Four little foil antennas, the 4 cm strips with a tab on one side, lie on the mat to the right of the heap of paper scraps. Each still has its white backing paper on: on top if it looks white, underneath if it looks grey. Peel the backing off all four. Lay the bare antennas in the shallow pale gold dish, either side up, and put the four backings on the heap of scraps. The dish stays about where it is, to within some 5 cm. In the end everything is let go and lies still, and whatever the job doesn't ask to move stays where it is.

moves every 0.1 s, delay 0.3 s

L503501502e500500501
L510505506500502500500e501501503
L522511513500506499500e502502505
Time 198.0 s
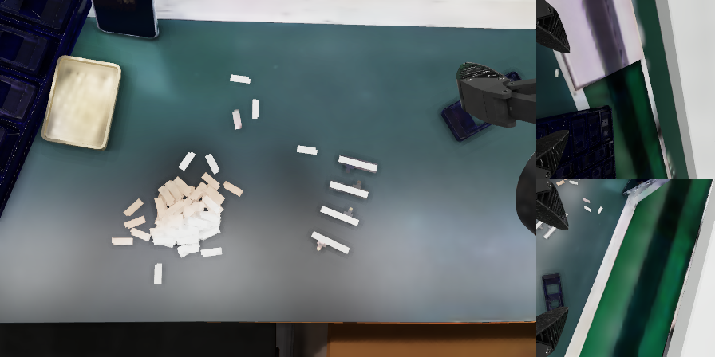C579 R558653307480583553593499538093e556628207 L339652308533557575591501459093e363642198

L534518519499508498500e503503509
L546523524499511498500e504503511
L559525527500513498500e506504513
L570529527500515497500e507504514
L582531525500517497500e508504515
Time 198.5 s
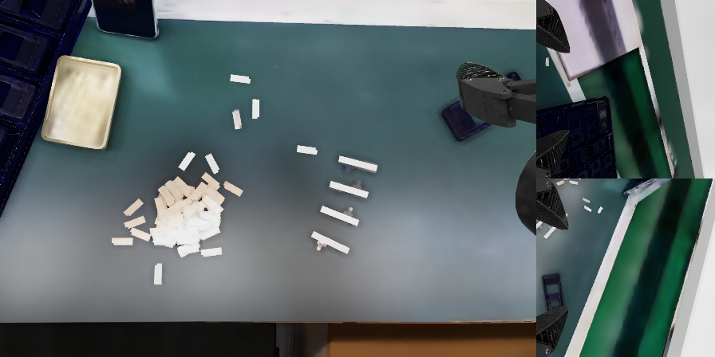C579 R558653307480583553593499538093e556628207 L351658315541557571587499450093e364643201

L591532521499518497500e509504517
L600531514500519497500e511504517
L607531507501520497500e512504516
L611531497500521497500e512503517
L613530487500522498500e511503517
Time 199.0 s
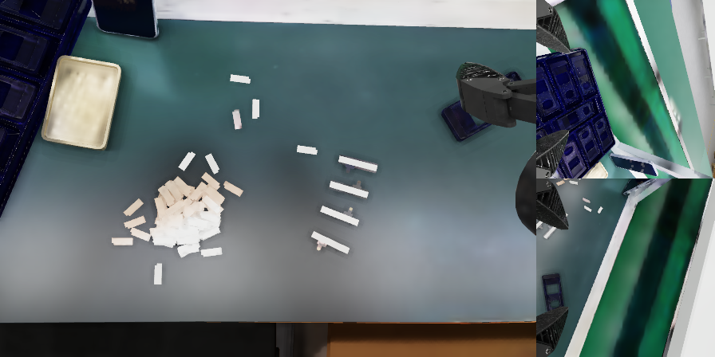C579 R558653307480583553593499538093e556628207 L391673326561555557569497428092e368645208

L612528477501521498500e511502516
L608528467501521498500e512502514
L601527458501521499500e512502513
L592525452501519499500e511501512
L582524447501518499500e509501511
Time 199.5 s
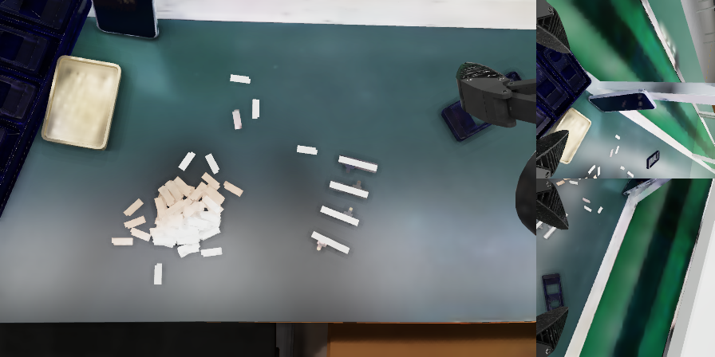C579 R558653307480583553593499538093e556628207 L445687319579551533540497408093e374646215

L571524444501517499500e508500509
L560522445501515500500e508500508
L549520448500514500500e507500507
L539517453500512500500e506500506
L528515462501509501500e504500505
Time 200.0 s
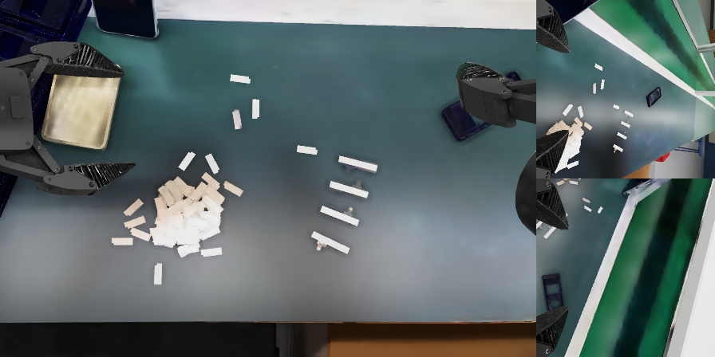C579 R558653307480583553593499538093e556628207 L483698294586549510512499401093e378646220

L519511471501507500500e502500503
L511506483500504500500e501500502
L504503493e501500501
L502500499
hold
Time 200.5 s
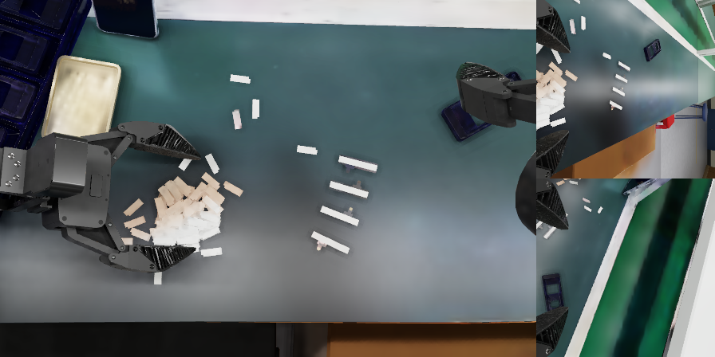C579 R558653307480583553593499538093e556628207 L496705277587549497497500400093e380646222

hold
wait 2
R498505499499499499500e499501500
R493519497496495496500e498502499
R486538493492490492500e495504497
R478556487488485489500e493506496
